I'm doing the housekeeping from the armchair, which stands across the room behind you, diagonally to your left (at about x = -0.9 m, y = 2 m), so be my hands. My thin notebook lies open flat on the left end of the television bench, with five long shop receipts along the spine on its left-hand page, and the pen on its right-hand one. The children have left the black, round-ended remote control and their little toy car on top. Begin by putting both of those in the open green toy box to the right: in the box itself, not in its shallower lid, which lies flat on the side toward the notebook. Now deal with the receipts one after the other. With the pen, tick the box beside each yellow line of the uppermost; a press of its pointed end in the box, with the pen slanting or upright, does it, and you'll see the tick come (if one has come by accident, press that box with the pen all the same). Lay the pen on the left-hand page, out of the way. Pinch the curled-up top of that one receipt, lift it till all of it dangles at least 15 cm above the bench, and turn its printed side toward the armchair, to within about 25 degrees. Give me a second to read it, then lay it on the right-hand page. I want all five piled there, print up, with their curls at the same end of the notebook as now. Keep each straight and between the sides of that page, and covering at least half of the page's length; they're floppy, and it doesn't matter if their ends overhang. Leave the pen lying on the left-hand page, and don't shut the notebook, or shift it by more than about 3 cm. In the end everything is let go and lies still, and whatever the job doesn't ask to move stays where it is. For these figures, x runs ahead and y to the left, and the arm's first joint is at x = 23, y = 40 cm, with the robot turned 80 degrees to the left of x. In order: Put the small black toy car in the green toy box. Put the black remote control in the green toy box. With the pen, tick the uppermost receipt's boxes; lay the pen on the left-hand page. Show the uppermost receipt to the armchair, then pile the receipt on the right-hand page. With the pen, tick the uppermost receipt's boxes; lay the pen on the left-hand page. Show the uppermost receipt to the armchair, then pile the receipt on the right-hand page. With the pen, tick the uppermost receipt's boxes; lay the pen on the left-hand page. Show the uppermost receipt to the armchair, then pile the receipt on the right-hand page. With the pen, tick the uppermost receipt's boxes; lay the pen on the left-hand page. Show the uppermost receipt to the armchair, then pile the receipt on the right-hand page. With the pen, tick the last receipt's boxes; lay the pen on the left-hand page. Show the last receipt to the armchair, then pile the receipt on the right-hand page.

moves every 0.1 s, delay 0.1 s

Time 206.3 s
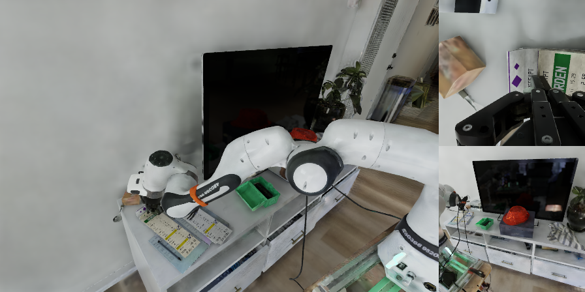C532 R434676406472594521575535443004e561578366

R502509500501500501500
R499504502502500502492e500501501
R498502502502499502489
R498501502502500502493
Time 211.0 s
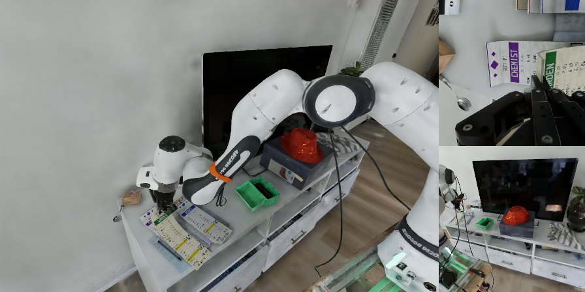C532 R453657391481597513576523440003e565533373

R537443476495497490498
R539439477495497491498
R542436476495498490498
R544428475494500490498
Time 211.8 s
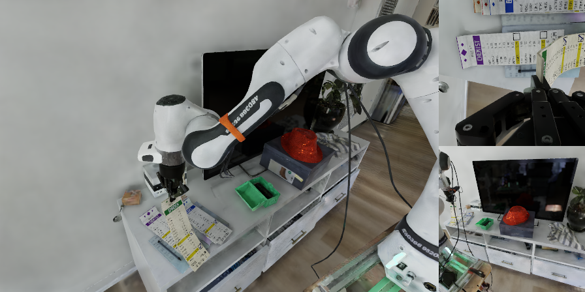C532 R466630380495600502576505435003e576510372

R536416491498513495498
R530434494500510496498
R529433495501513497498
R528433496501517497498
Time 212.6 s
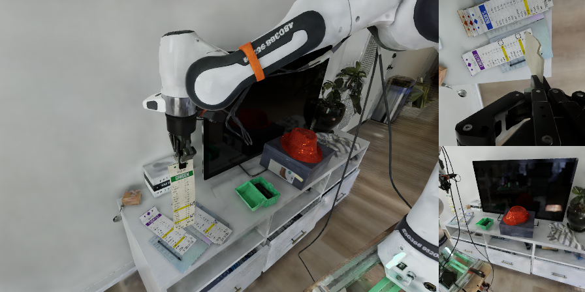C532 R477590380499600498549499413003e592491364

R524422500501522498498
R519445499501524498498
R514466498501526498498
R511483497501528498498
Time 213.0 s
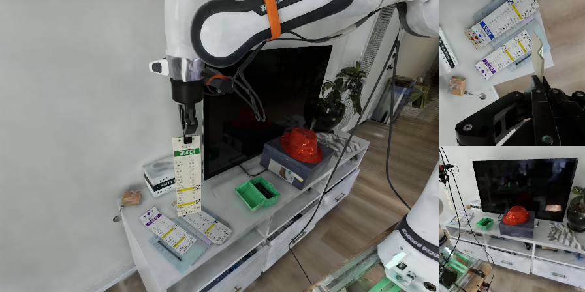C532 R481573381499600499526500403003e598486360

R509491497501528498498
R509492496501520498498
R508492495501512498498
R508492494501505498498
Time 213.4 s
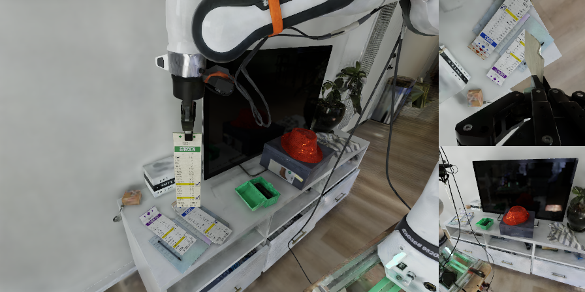C532 R481573381499600499504499400003e598486359

R508491495501503498498
R508491495
R508491495
R507491496
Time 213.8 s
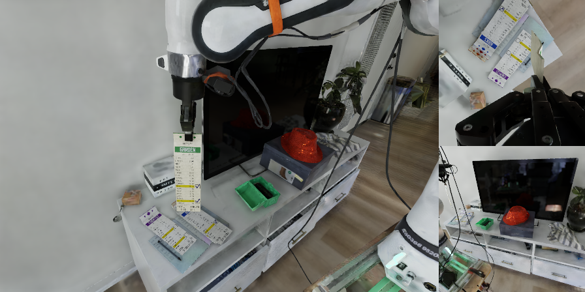C532 R481573381499600499501499400003e598486359

R506491497
R504493499
R503497500
hold
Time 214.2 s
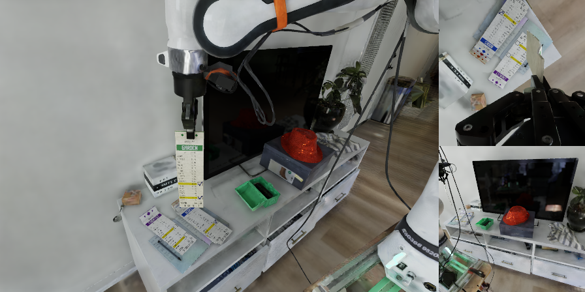C532 R483570380500600500501500400003e599485358

R501503501
R500504500
R500503500
R499502499
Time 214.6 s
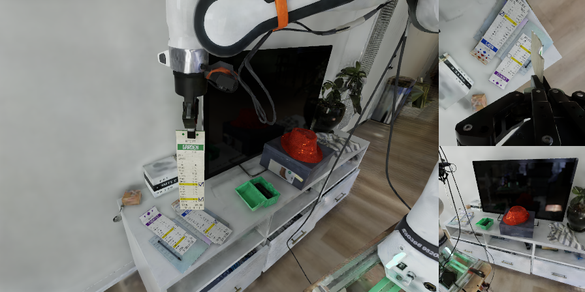C532 R483570380501600500501500400003e600485358

hold
hold
R498500500
R498500500
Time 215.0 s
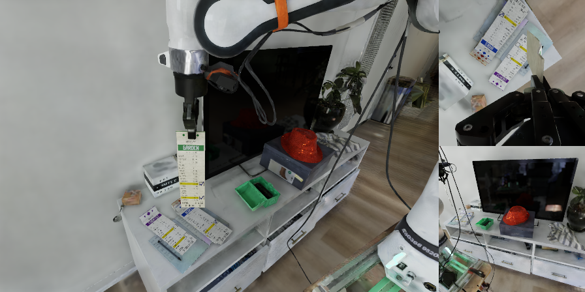C532 R483570380501600500501500400003e600485358

R498500500
hold
R498500500
R498500500
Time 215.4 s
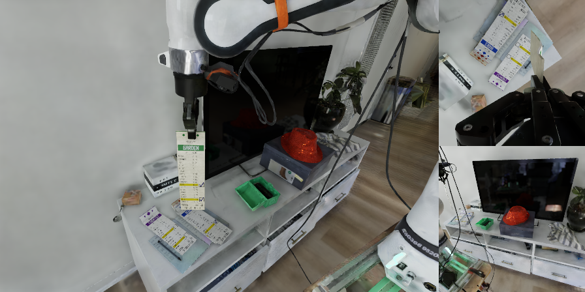C532 R483570380501600500501500400003e600485358

R498500500
hold
hold
hold
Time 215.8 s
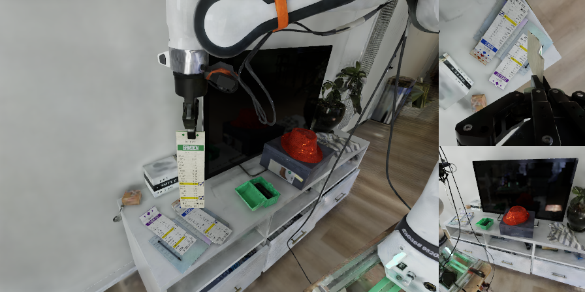C532 R483570380501600500501500400003e600485358

hold
hold
hold
hold
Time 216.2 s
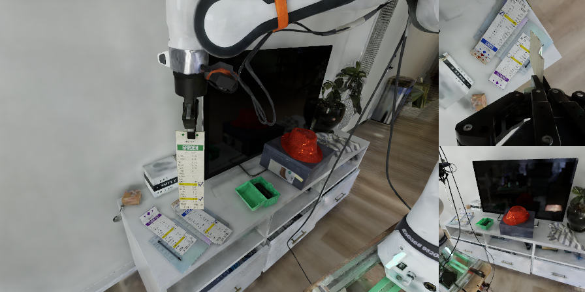C532 R483570380500600500501500400003e600485358

hold
hold
hold
hold
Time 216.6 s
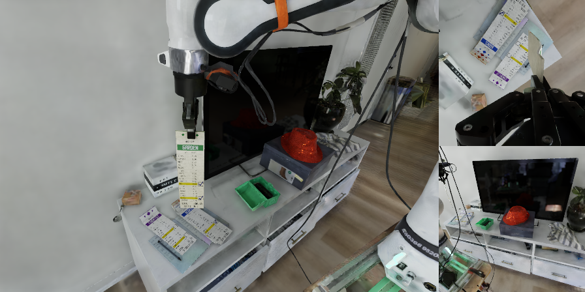C532 R483570380500600500501500400003e600485358

hold
hold
hold
hold
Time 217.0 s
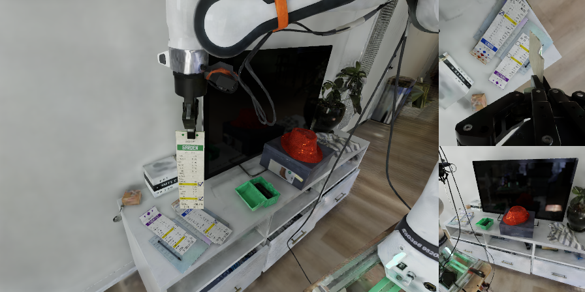C532 R483570380500600500501500400003e599485358

hold
hold
hold
hold
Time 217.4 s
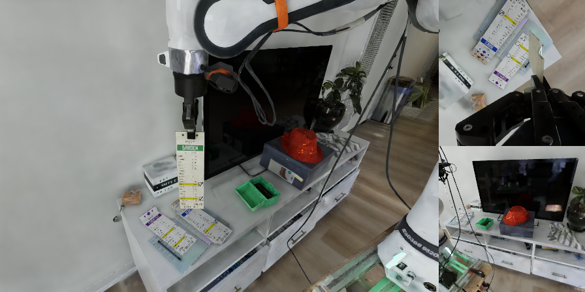C532 R483570380500600500501500400003e599485358

hold
hold
hold
hold
hold
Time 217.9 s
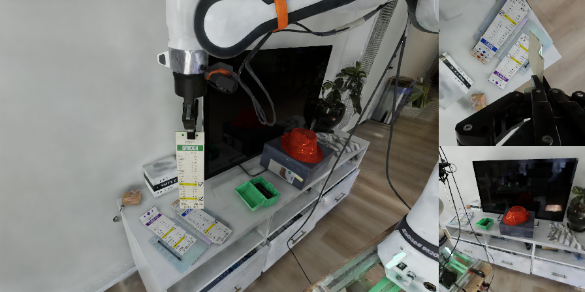C532 R483570380500600500501500400003e599485358

hold
R500500500500483500498
R500500500500467500498
R509512501500466500498
R519524502500472500498
R523527502500482500498
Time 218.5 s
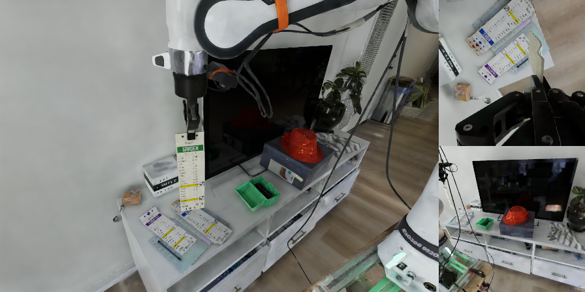C532 R483572380500600500528500404003e600485358

R530530501500485500498
R535529500501485500498
R539530499502484500498
R533520499502488500498
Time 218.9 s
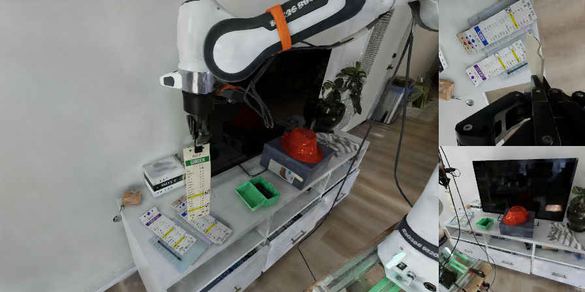C532 R488583380500600498544498410003e602484358

R534521499502488500498
R535523500502487501498
R538528500502485501498
R531520500502489501498
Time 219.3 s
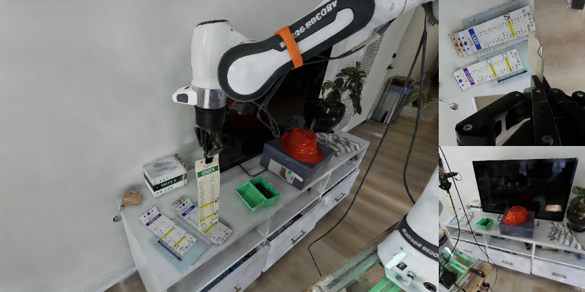C532 R497593380500600498558498419003e605482356

R532522500502488500498
R532523501502487501498
R534529501502485501498
R528521501502489501498
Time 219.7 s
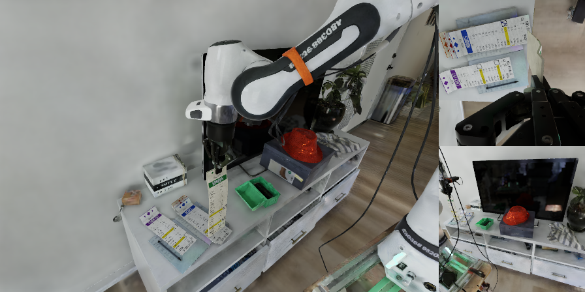C532 R503600380500600498567498426003e607481355

R521524506502490500498
R513528511502490500498
R509534515502489500498
R497539521502492500498
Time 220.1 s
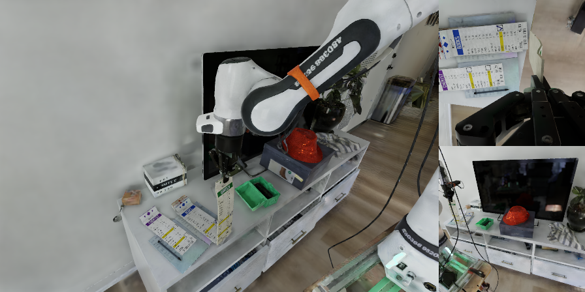C532 R509610381500600498576499435003e606482357

R487541525502494500498
R477540528501496500498
R478529522
R474528522
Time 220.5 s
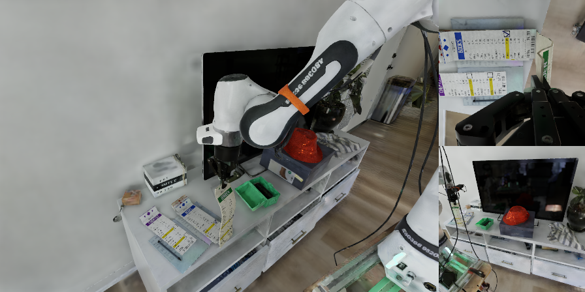C532 R506620386500600498579499438003e600486364

R472529523
R468532525
R474526520
R474530520
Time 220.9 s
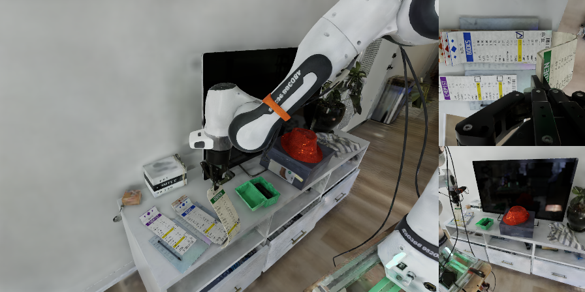C532 R501627391499600498579499439003e594492370

R473533522503501499498
R470536524503501499498
R475529520503501499498
R475532520503501499498
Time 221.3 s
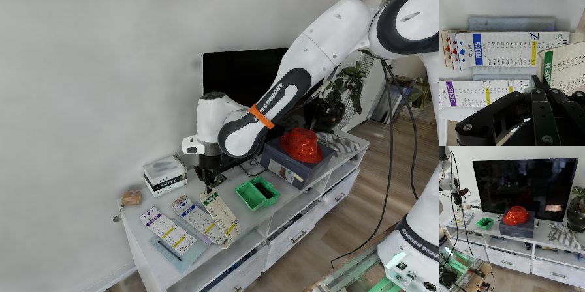C532 R494636396500600497579499439003e587501376

R474535522503501499498
R472538524503501499498
R478531520503501499498
R478534520504501499498
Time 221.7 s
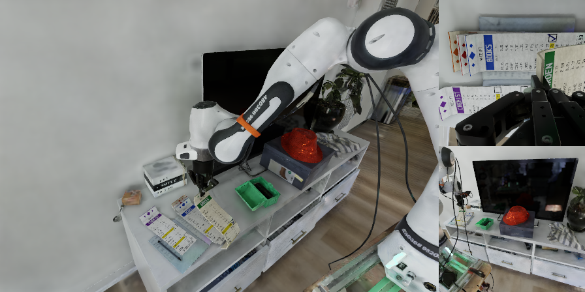C532 R488645400499600496579498439003e581510380

R477536521504500499498
R474539523504500499498
R478531519504500499498
R478534520504500499498
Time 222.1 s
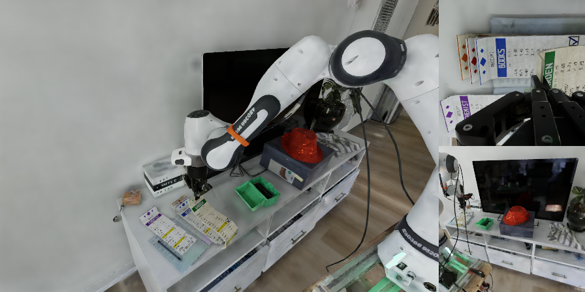C532 R483653403499600497579499438003e577518383

R477536521504499498498
R477536522504499498498
R480536521504499498498
R483536519504498497498
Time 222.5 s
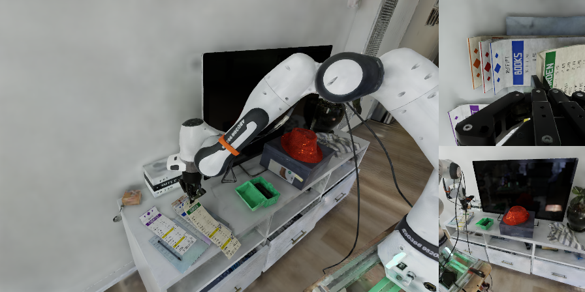C532 R478662407498600497578500437003e572529384

R487534516504498497498
R489532514504498497498
R493522511504498496498
R496513509504498496498
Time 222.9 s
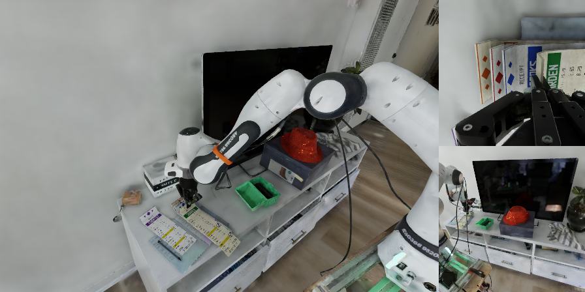C532 R474672410497600496578500437003e569538385

R498505508504498496515
R499501508504498496515
R501500507504498496512
R502501506504498496500
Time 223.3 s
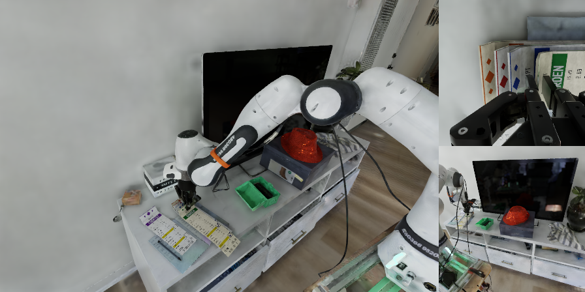C532 R473674411497600497578500437016e568542385

R501501504503498497500
R501502502
R500502502
R501501502
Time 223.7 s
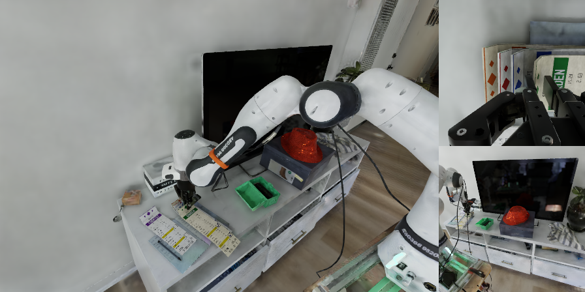C532 R473674412500600500579499439017e568543384

hold
hold
hold
R500484498499502499500
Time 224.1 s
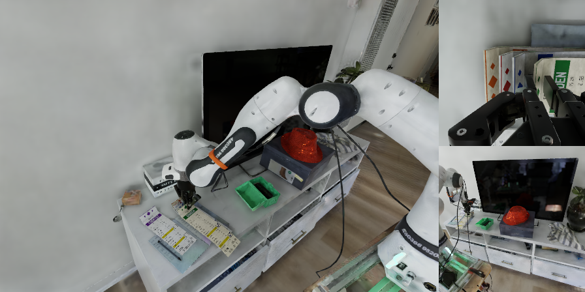C532 R473674412501600500579499439017e567543384

R500468496498503498500
R497463488498510497511
R494462479497517497511
R493470472497523497508
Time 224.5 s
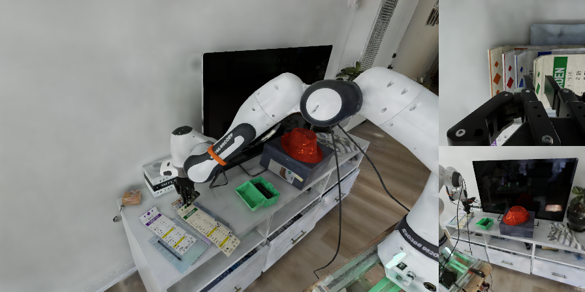C532 R472669413502600500576498435024e567541383

R492478467497525497500
R493484467497527497500
R493486470498527497500
R493486473498528497500
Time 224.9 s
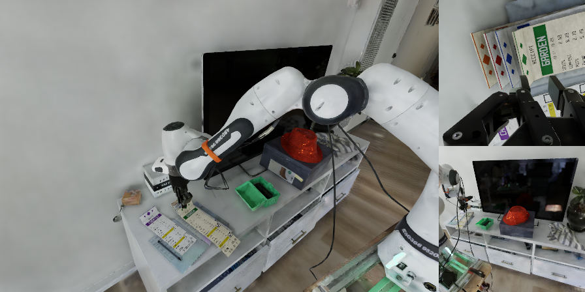C532 R469663404505600498558496419028e566538379

R493485474498528497500
R493484474499528497500
R492484474499528496500
R492484474499527496500
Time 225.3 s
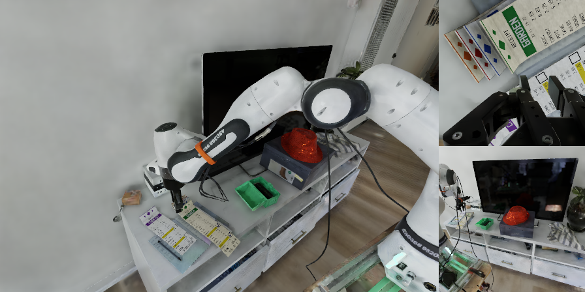C532 R465661396507600496530494405028e563538374

R492484473499527496500
R492485474499528496500
R492486474499528496500
R491486474499528496500
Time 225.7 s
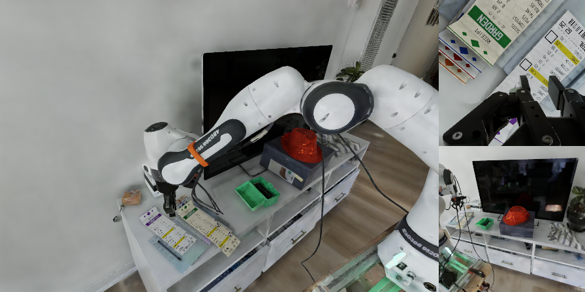C532 R463658389509599495506494400028e561538370

R491487474500528496500
R490488474500528496500
R490490474500527496500
R490491475499526496500
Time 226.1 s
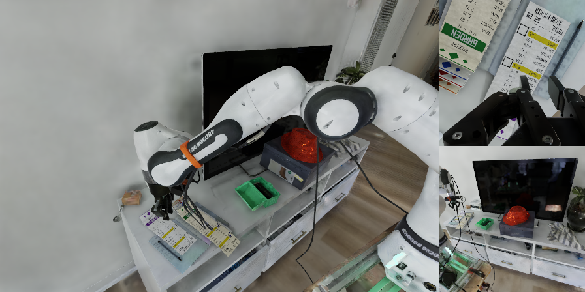C532 R460653381512599494475497403028e560538365

R491494478499523497500
R492496482499520497500
R494499488499514498500
R495499490498512498500
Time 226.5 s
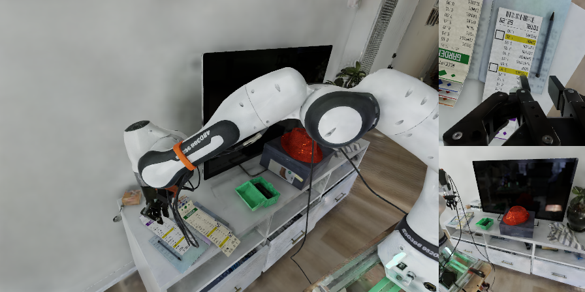C532 R458651376513599493458499409028e558539362

R496500490498511499500
R496499489498511499500
R496498488498511498500
R496498488498511498500
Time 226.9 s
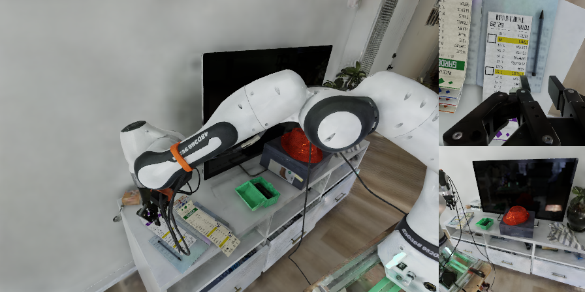C532 R457651374514599492449500414028e558541360

R495498489498509498500
R496500492498506499500
R498501494498504500500
R499502496498503500500
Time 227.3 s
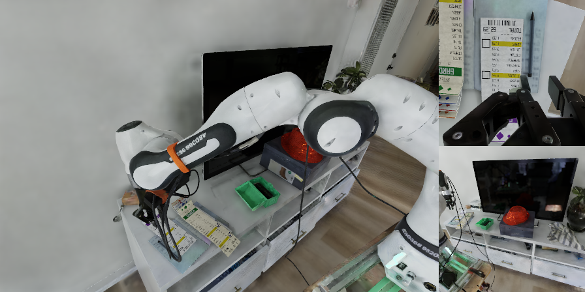C532 R455650372514599492443502418028e557542359

R500501496497502500500
R500501497497502500500
R500501496497502500500
R500501497
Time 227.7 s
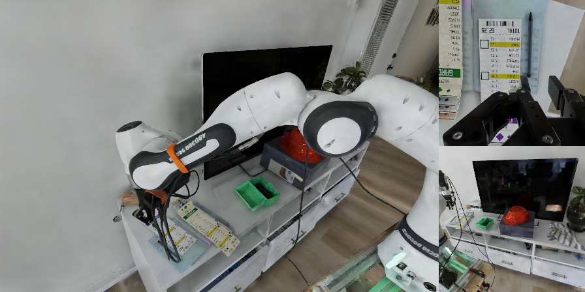C532 R455650371514599491442501418028e557542359

R500500498
hold
hold
hold
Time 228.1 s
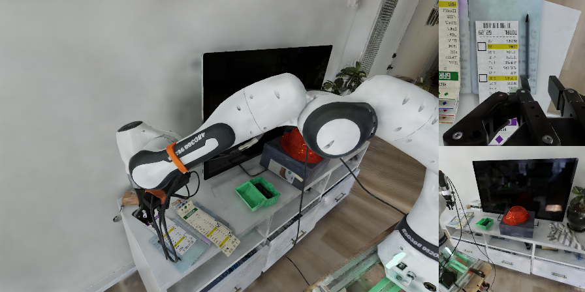C532 R455650371514598490441500419028e557543359

hold
hold
R504511497
R509521493
R514533488
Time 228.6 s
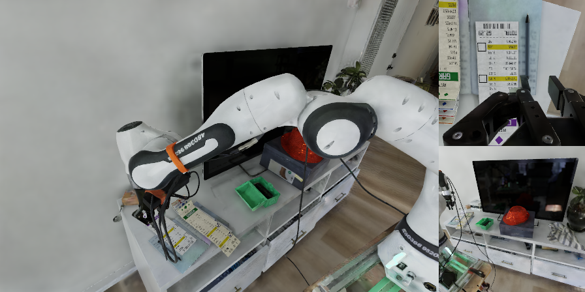C532 R456651370515598489441500419028e557543359

R516541486
R516540486
R515538487
R513533489
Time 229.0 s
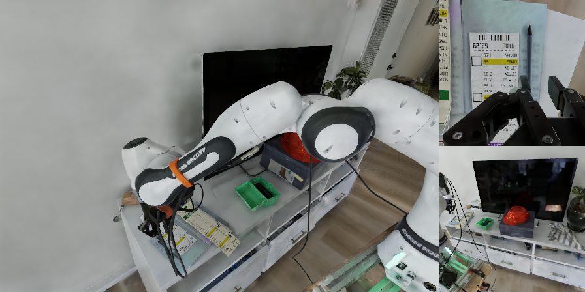C532 R460662367516598489442500419028e557545358

R509523492501502502500
R506521495501502502500
R503518497501502502500
R501516498501502502500
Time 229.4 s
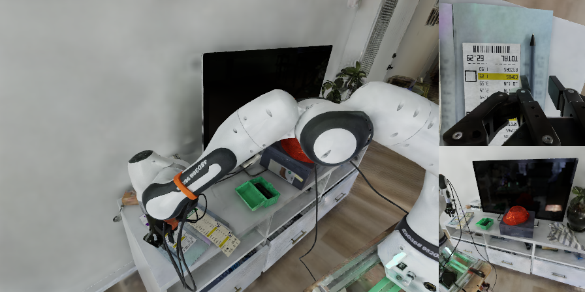C532 R463670364517598489442500418028e556547358

R499516498501502502500
R497514498501502503500
R496513499502502503500
R495509499502502503500
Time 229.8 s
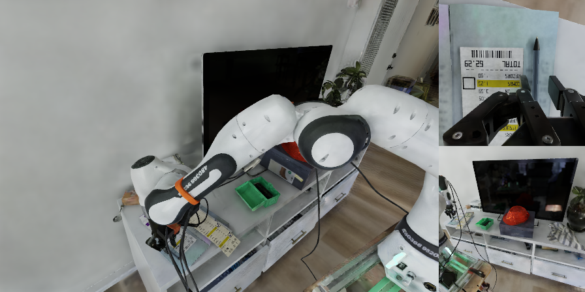C532 R465675364517598489442500418028e556549358

R494509499502502503500
R494509499501502503500
R494510499501502503500
R494510500501502502500
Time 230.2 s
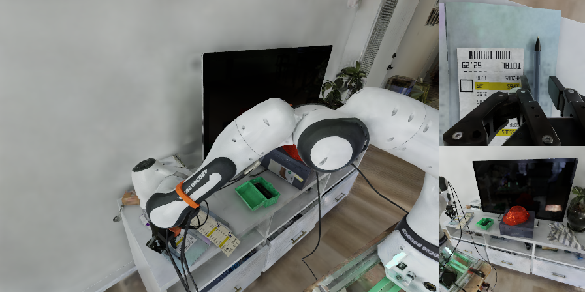C532 R465677364517598489442501418028e556550358

R494507500501502502500
R494505500501502502500
R495503499501502502500
R496503499
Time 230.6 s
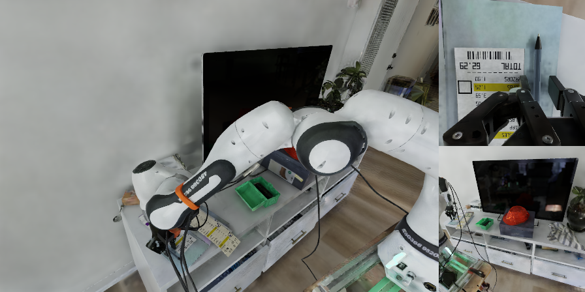C532 R464678364516598489442500419028e556552358

R497503499
R497503499
R497503499
R497503499
R498503499
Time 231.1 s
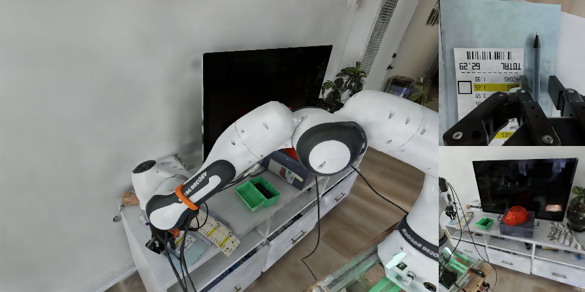C532 R464678364515598489441500419028e556552358

R499503499
R500503499
R501503500
R501502500
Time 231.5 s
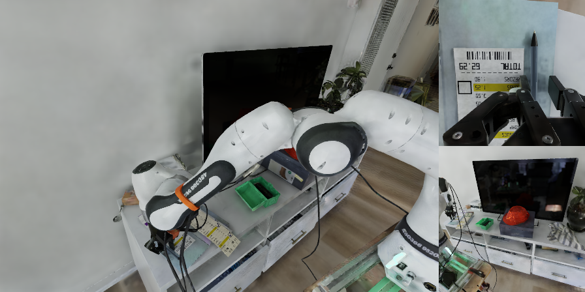C532 R463678364514598489440500420028e556552357

R501502500
R501502500500499500472
R501503500500499500472
R502503500500499500476
R502503499500499500485
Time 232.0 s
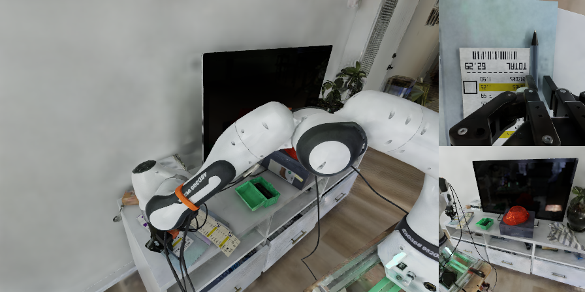C532 R463678364514598489440500420007e556552357

R502503499500499500493
R502503499500499500493
R502503499500499500493
R502503499
R502503499
R502503499
R503503499
R503489499
R503475499
R504460504503499503493
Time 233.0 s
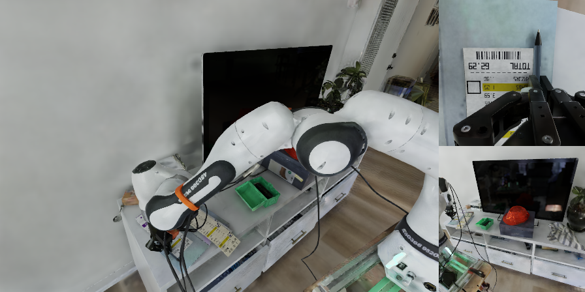C532 R462678364514598489440500420007e556551357

R507446509505500505493
R513448517509500509493
R520456524512500511493
R527467528514500513493
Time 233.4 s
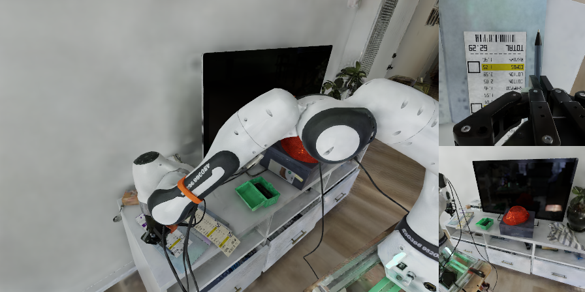C532 R458669367503600494440497420007e557543357

R531476528515500513493
R532479527515500514493
R530480526515501515493
R529479526515501515493
